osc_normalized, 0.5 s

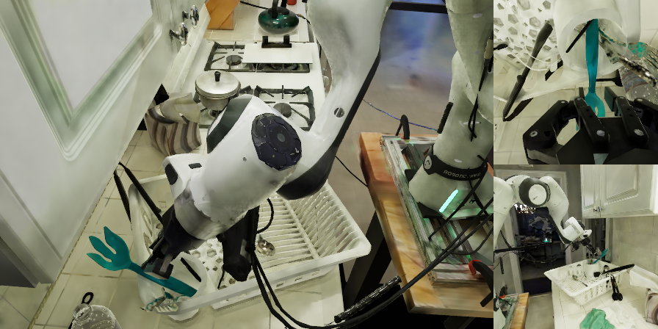R 654 342 172, 58 -4 -82, 9 100 1, 38. Camera 474 644 684, 4 -73 -68, -100 -6 0

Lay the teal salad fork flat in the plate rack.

[0.001, 0.002, 0.003, 0.003, -0.008, 0.004, 0.14]
